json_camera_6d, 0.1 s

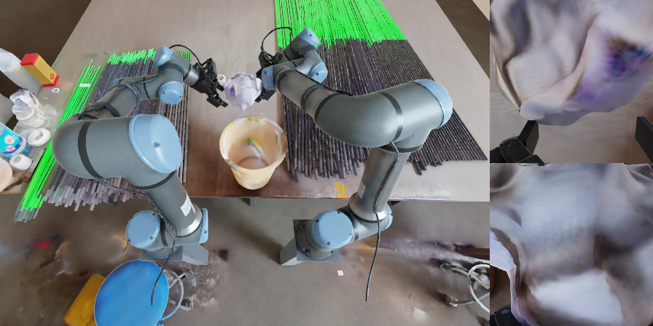R 41 -305 1011, -62 46 64, -17 -87 46, 88. L -85 -286 1004, 65 25 72, 17 87 -46, 87. Camera 1789, -2 -46 -89
{"right": {"position": [0.041, -0.305, 1.011], "rotation": [-0.767, -0.178, -0.616, -0.168, -0.872, 0.460], "gripper": 0.088}, "left": {"position": [-0.085, -0.286, 1.004], "rotation": [0.742, -0.419, -0.524, 0.171, 0.873, -0.456], "gripper": 0.087}}

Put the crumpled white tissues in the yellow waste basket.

{"right": {"position": [0.048, -0.289, 0.953], "rotation": [-0.768, -0.177, -0.615, -0.169, -0.870, 0.463], "gripper": 0.088}, "left": {"position": [-0.076, -0.269, 0.946], "rotation": [0.742, -0.417, -0.525, 0.168, 0.874, -0.456], "gripper": 0.087}}
